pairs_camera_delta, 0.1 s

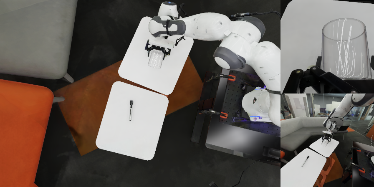R 94 -216 1449, -15 70 70, -97 -23 2, 88. Camera 1453, 0 -10 -100

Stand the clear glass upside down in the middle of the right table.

position x=+0 y=+1 z=-2 rotation rx=+0.0 ry=+0.1 rz=-0.1
